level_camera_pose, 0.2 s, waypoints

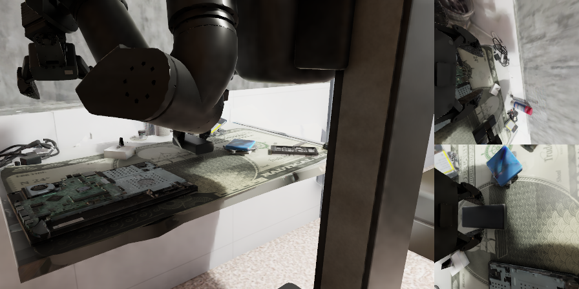R -81 271 956, -11 99 14, -79 0 -61, 66. L -354 95 729, -30 60 74, 93 -1 38, 92. Camera 306, 0 27 96, 100 0 0
R480568489489599514421500439066 L412524432470560574593499538092

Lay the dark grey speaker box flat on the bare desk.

R479572490489598514421500439026
